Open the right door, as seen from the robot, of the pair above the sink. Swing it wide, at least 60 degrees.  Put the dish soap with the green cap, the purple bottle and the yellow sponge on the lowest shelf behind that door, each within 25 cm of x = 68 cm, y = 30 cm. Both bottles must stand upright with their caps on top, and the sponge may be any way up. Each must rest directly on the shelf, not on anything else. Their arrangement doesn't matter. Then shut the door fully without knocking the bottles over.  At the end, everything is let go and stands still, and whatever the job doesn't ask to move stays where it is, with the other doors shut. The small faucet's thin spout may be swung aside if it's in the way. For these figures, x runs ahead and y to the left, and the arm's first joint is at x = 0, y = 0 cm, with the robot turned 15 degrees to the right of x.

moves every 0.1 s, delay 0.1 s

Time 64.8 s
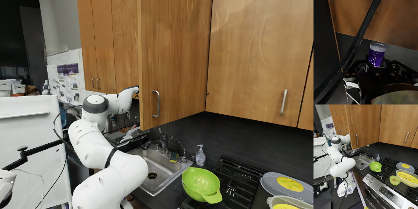C512 R568519496593487534468510594049e428548420

R502520498
R502518498
R502515498
R502511497
R502509497
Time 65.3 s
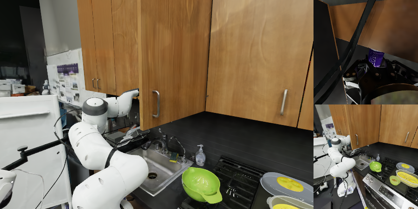C512 R567522496593487533468510594049e427552422

R502509497
R502509497
R501507497
R500504498
R499502499
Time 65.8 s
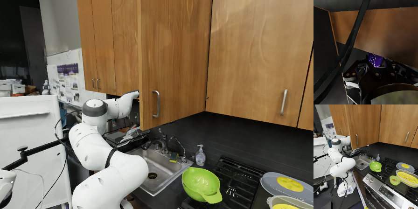C512 R568524496593487533468508594049e427554423

R499502499
R499503499
R500503500
R501503500
R501503500
